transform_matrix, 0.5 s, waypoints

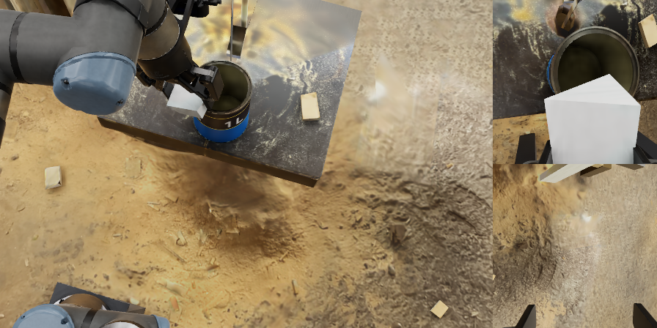R 377 -372 949, 47 -3 -88, 88 2 47, 88. L 442 175 842, -6 -26 -96, -3 -96 26, 68. Camera 167 28 1586, 25 4 -97, 28 -96 4
right matrix: -0.004 0.880 0.475 0.377 0.999 0.018 -0.026 -0.372 -0.032 0.474 -0.880 0.949; gripper: 0.088
left matrix: 0.998 -0.030 -0.061 0.442 -0.045 -0.964 -0.261 0.175 -0.051 0.263 -0.964 0.842; gripper: 0.068

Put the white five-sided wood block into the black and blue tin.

right matrix: -0.003 0.881 0.473 0.377 0.999 0.018 -0.027 -0.372 -0.032 0.473 -0.881 0.949
left matrix: 0.858 -0.502 0.112 0.417 -0.342 -0.719 -0.604 0.208 0.384 0.480 -0.789 0.862; gripper: 0.028
